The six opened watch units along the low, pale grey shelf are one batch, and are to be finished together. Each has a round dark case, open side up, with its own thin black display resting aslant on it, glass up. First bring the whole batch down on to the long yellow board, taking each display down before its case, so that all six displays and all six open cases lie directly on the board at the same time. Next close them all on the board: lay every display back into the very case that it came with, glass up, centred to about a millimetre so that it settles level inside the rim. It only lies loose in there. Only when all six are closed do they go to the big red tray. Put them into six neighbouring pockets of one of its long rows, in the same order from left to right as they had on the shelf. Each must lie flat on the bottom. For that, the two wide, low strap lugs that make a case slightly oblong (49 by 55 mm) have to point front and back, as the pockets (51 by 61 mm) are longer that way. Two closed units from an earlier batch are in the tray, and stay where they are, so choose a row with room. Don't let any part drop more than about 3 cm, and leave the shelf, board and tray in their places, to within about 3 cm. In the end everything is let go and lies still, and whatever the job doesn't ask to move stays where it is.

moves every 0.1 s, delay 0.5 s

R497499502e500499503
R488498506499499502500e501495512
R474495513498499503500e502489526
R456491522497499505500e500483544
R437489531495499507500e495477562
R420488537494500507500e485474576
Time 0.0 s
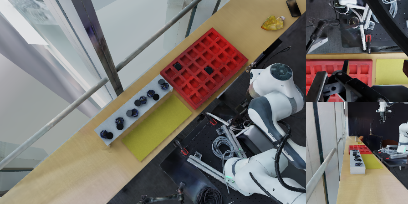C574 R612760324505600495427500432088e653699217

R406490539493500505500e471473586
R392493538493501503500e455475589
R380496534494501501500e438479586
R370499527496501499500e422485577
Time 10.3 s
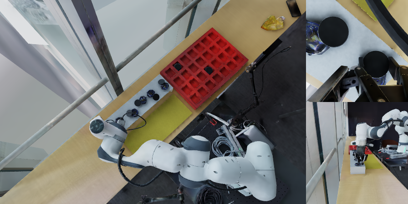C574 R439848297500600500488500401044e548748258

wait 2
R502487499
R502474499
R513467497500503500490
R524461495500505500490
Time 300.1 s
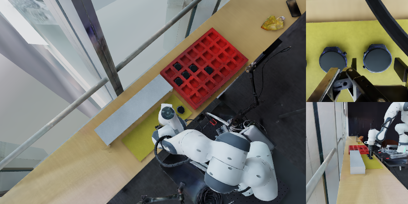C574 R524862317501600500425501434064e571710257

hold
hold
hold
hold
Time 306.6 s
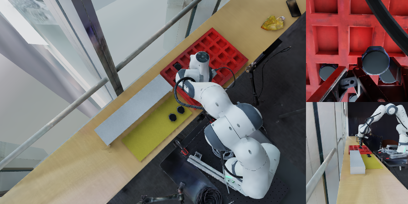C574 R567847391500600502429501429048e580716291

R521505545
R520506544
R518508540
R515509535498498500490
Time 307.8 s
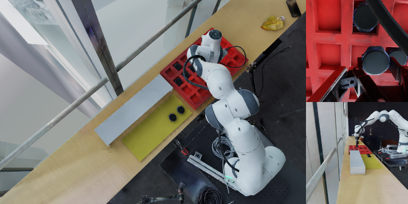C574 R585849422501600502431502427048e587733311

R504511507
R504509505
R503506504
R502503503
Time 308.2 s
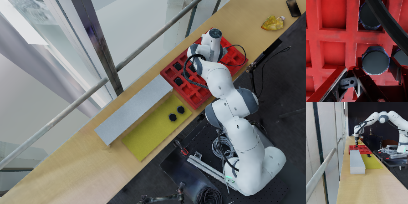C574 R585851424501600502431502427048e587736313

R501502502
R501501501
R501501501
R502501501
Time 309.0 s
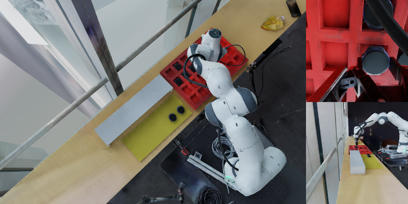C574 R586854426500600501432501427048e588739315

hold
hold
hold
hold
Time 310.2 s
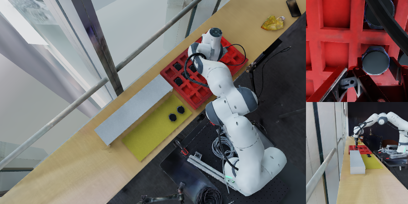C574 R586854426500600500432500427048e589740316

R500504502
R500504502
R500503502
R500503502
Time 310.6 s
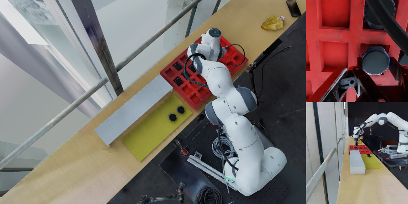C574 R586856426500600500432500427048e589741316

R500502502
R500502503
R500502503
R500502503
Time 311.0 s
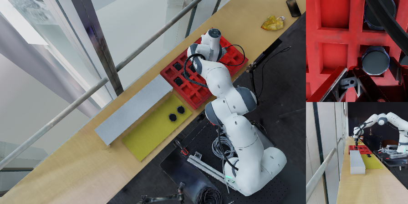C574 R586857426501600499432500427048e588742317

R500501503
R500501503
R499500502
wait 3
R500500500500501500514
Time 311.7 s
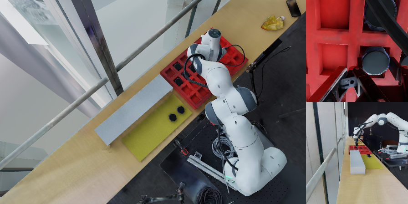C574 R586857426500600499432500427048e589742317

R500500500500501500509
R500500500500501500509
hold
hold
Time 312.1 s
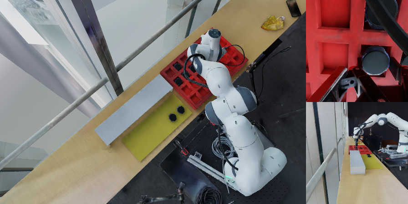C574 R586857426500600500432500427048e589742317

hold
hold
hold
hold
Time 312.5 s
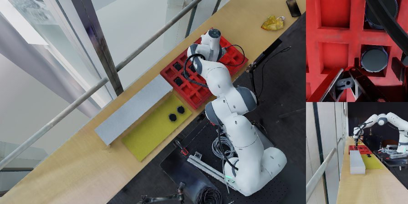C574 R586857426500600500432500427057e589742317

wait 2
R500498500
R500495500
R500495500500500500467
R501494499500500500467
R502496498499500500470
R504497497499500500480
R503499497499500500489
R503502497
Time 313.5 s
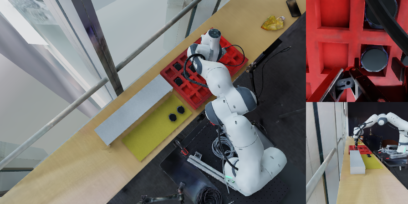C574 R585857427500600500431500427054e589742317

R503503497
R502504497
R502504497
R501502498
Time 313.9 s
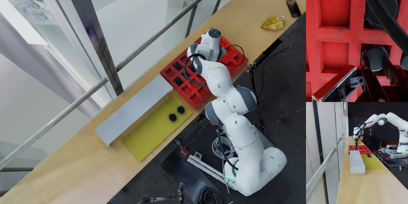C574 R586857427500600500431500427024e589742317

R501502498
R501502498
R501502498
R501502498
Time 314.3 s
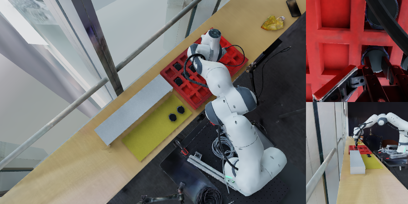C574 R586858427500600500431500427024e589742317

R501502498
R501502498
R501502498
R501502498
R501502498
R501502498
R501501498
R501501498
R501501498
R501497498
R501493498
R501489498
R501486498
R500481496500500500540
R499477494500500500540
R492476481500500500537
R486475469500500500528
R480476458500500499520
R476478452501500499511
R476480451
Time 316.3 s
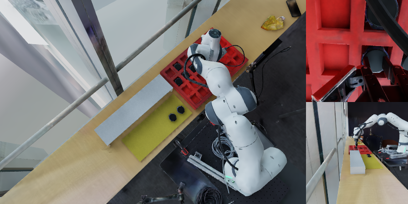C574 R586857426500600500431500428036e588741316

R478481450502502500500
R480482450502504500500
R481482452502505500500
R481482452502505500500
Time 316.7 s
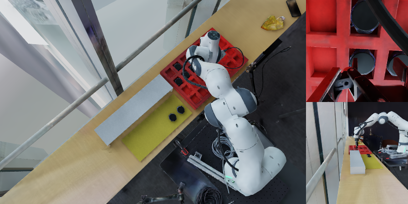C574 R581856418500600498432498427065e586736312

R480482452502504500500
R480482453503504501500
R479482453503504501500
R479482453503504501500
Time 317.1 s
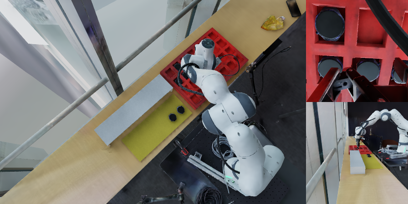C574 R574855405501600498432499427064e581729304

R479482454502505501500
R479482454502505501500
R479482454502504501500
R480483456503504501500
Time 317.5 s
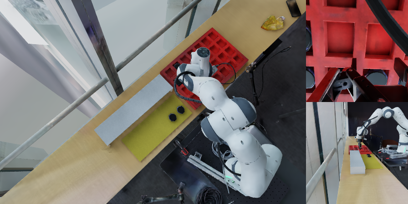C574 R568855392501600498431499428064e578722296

R480483455503504501500
R479484455502504501500
R480484456502504501500
R479486456502504501500
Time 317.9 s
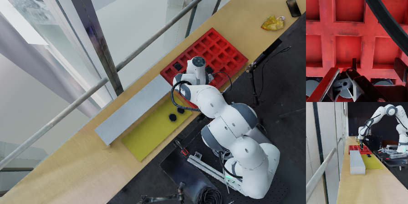C574 R561855378501600498430499429064e577717288

R480487457503504501500
R480488458503504501500
R480490457502503501500
R479492457502503502500
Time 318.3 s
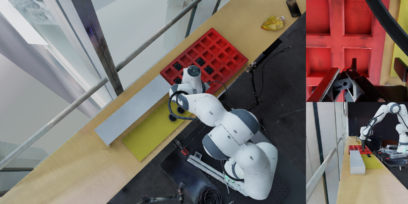C574 R555855365501600498428499430064e576713280

R479493459502503502500
R479495461502504502500
R479496464502504502500
R481497469502503503500
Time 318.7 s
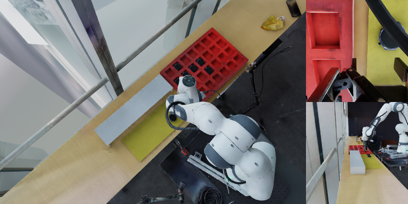C574 R548856352502600498427500431064e576710274

R483496475502503503500
R485495480502503503500
R489492487501503503500
R490493491501503503500
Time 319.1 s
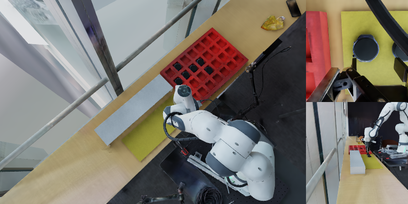C574 R543858340503600498427501432064e575708268

R490494493501503503500
R490496493502503503500
R490497493502503503500
R490499494502503503500
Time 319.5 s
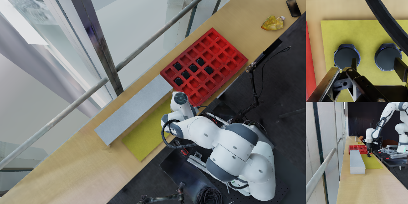C574 R540860333503600499427502432064e574708266

R491499495502503503500
R492499497502503502500
R493497500502503502500
R494496503502502502500
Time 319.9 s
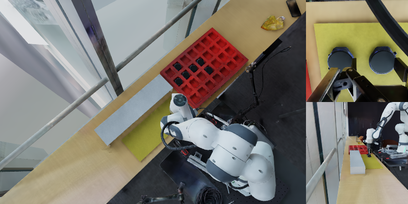C574 R539861331502600498427501432064e574709265

R494495504502502502500
R494495504502502502500
R494495504502502502500
R495496502501502501500
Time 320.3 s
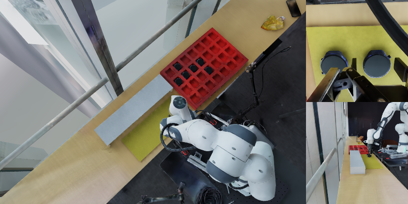C574 R539862329502600498426500432064e574709265

R496496501
R496497500
R497497500
R497497500
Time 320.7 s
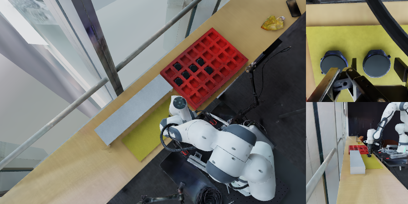C574 R538862329501600499426500433064e574709265

R498497499
R499498499
R500498498
R501499498
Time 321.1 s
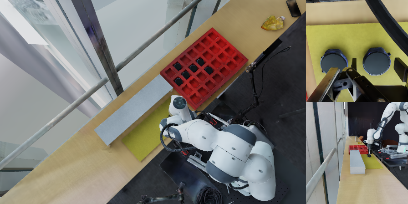C574 R537861330501600500425500434064e574709264

R502500498
R502500498
R502500498
R502500498
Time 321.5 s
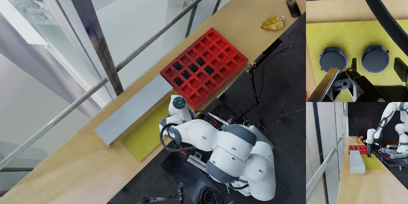C574 R537861330500600500425500434064e574709264

R502500498
R502500499
R502500499
hold
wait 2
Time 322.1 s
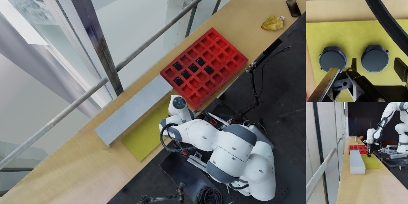C574 R537861330500600500425500434064e574708264

hold
hold
R499501501
R499503501
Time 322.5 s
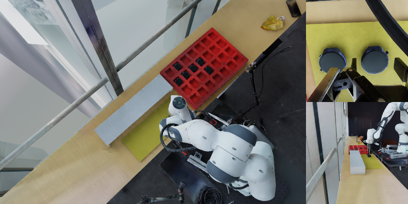C574 R537861330501600500425500434064e574708264

R499504501
R498505501
R499506501
R499506501
R499506501
R499506501
R499506501
R499506502
R499506502
R499505503
R498504504501500501460
R497502504501499501460
R497500505502499501460
R498500504501499501460
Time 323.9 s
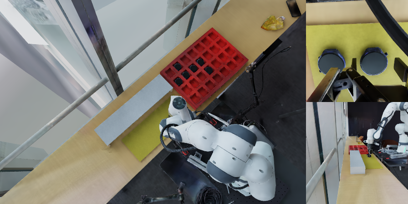C574 R537862329501600499425500434064e574709265

R499500502501499500460
R499500501501499500460
R500499501501499500460
R500499501
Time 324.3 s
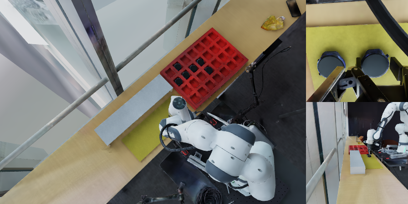C574 R537863329501600499424500434049e573709265

R500500500
hold
hold
R500494498
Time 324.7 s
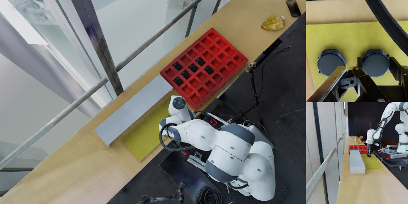C574 R537863330500600500425500434048e573710265

R500488498
R505479507
R510469515
R517467525
R523468529497501500490
R525472530496501500490
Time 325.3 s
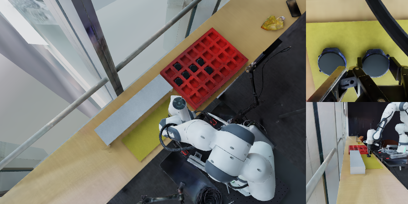C574 R537863330500600501425500434048e573709265

R526477532496499500490
R526480534496499500490
R525482534497498500490
R526485535497498500490
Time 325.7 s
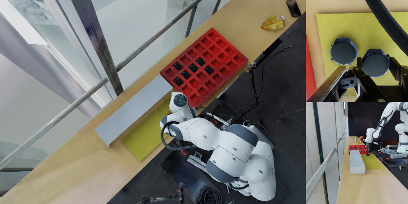C574 R539857338501600503426503433048e575708265

R526487536497498500490
R526489535497498500490
R526492538497498499490
R527495539497498499490
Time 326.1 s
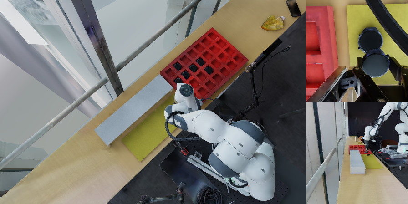C574 R547852349500600503426502433048e578706270

R526498540497498498490
R526500540497498498490
R525501541498499498490
R524501540498499498490
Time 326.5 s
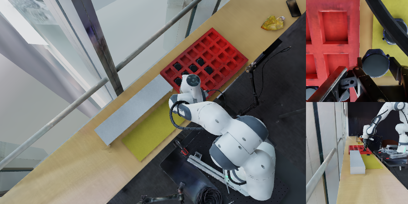C574 R554849361499600502426501432048e581707275

R523502540498499499490
R522502541497498499490
R521502540497498500490
R522502542497499500490
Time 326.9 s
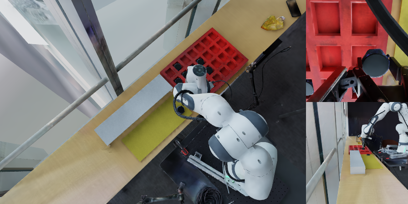C574 R562848373499600502427501431048e581709281

R522502542
R521502541
R521502542498499500490
R521501543
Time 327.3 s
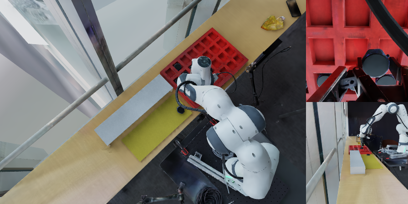C574 R569848385500600502428502430048e581713288

R520501542
R521501543497499501490
R521502543497499501490
R521502543498499501490
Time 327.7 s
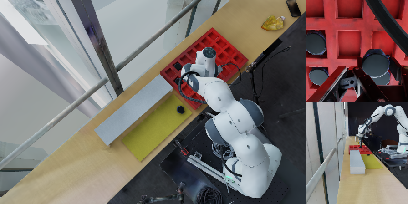C574 R577848397501600502429502430048e582719296

R522502544
R521502544498499501490
R520501543498498501490
R520502542
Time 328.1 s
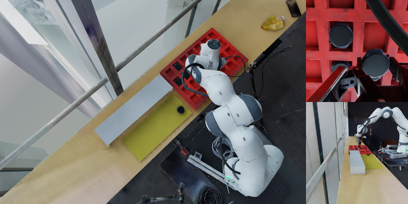C574 R584848409501600502430502429048e585725304

R518504539
R515504534
R512505528
R509504523
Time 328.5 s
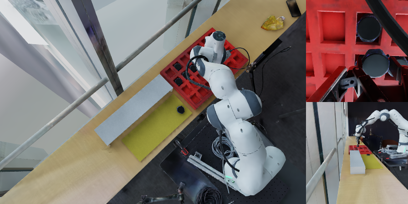C574 R591848422501600502430502428048e589732312

R505502516
R503503512
R502504508
R502505506
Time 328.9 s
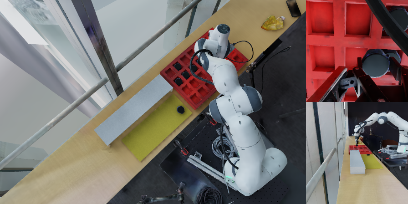C574 R597849432500600502431501428048e593739318

R503506505
R504506505
R504506505
R503504504
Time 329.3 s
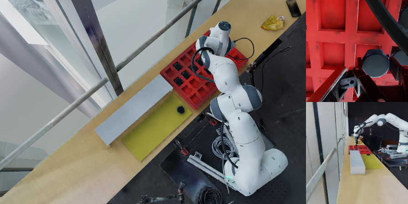C574 R598851436500600502432502427048e596744321

R502501502
R501499501
R501497500
R501496500497502500490
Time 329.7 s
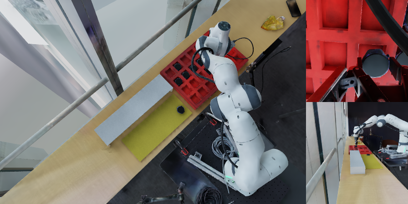C574 R599854437501600502432502427048e596747322

R501496499497502501490
R502497500
R502498500
hold
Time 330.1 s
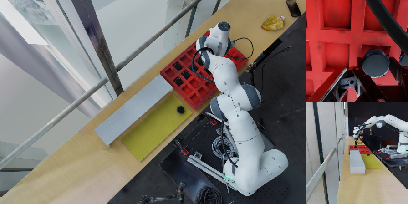C574 R599855438501600502432502427048e597749323

hold
hold
hold
hold
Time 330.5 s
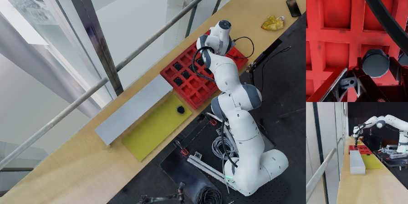C574 R600854438499600500432499427048e598749324

hold
hold
R502501499
R503502498
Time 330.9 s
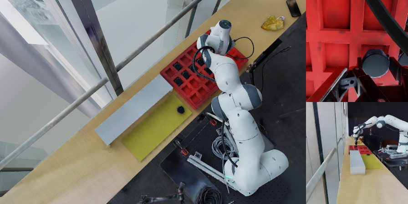C574 R599854438499600499431499428048e598750324

R502503498
R502504498
R502505499
R502506499
R502506500
R501505500
R501504501
R501504501
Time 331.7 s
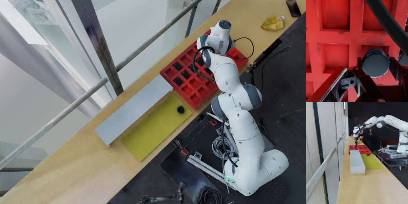C574 R599855438499600499431499428048e598750324

R500503501
R500503501
R500503502
R501502502
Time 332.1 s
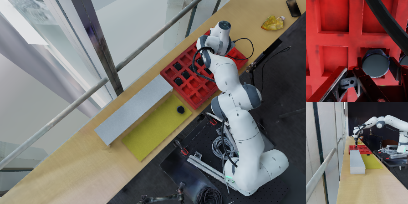C574 R600856437500600498431499428048e598751324

R501502502
R501501502
R501501502
hold
